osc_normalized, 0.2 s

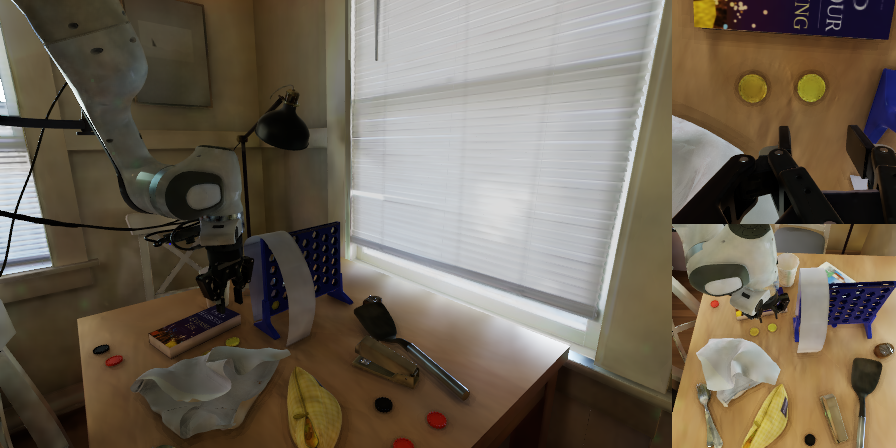R 506 147 115, 3 7 -100, 98 20 4, 46. Camera 181 -517 461, 69 69 -23, 70 -71 -1

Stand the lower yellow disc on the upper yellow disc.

[0.007, 0.080, -0.156, -0.119, 0.001, 0.012, -0.03]
